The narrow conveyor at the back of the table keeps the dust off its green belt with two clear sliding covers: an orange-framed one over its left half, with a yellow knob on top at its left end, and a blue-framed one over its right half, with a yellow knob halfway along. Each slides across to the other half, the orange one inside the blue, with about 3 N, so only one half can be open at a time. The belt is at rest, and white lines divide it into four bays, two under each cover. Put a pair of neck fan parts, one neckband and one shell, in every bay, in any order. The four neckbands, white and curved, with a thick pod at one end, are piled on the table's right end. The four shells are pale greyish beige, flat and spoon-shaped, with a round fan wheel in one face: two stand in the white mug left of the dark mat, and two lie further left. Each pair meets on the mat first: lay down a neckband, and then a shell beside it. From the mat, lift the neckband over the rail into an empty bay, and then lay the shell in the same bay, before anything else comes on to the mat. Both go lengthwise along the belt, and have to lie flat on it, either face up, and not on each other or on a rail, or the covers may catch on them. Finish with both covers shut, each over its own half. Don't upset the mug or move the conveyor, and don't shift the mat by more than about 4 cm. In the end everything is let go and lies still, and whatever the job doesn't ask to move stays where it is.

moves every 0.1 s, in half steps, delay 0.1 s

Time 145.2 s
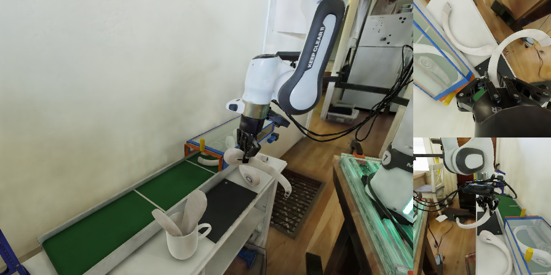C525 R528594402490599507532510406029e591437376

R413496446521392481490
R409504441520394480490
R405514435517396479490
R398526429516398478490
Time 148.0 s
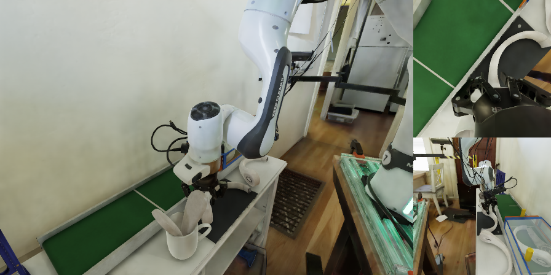C525 R494620376498598519600502499054e558462372

R503502498
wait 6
R507484500
R513468500
R513426497
R511384494
R498342491507514492534
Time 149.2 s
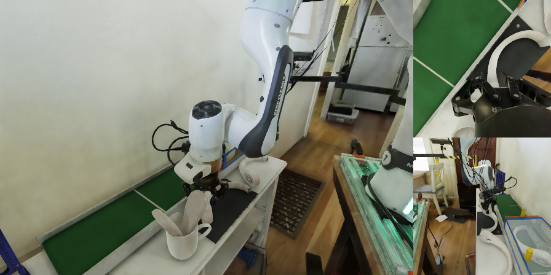C525 R494618375498598519600503499054e560460371

R492316493514526482534
R495318476524544472530
R497330460530556467521
R493364432537564466511
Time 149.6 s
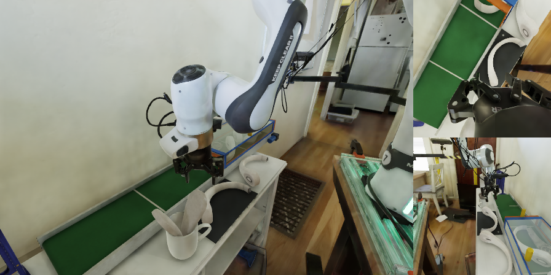C525 R492594373507596526598497483081e568449366

R485396408543570467500
R472436391548572468500
R457470382553574470500
R447504382551566474500
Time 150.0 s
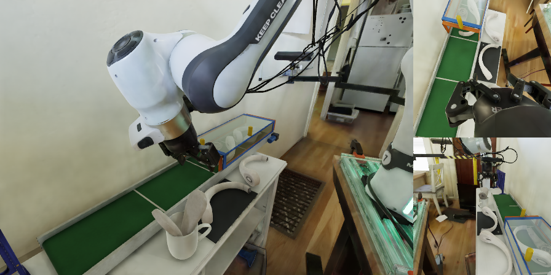C525 R489574359534584543584495445088e563453352

R441526384549560475500
R453548410534546479500
R461554429523534485500
R475550461510524490500
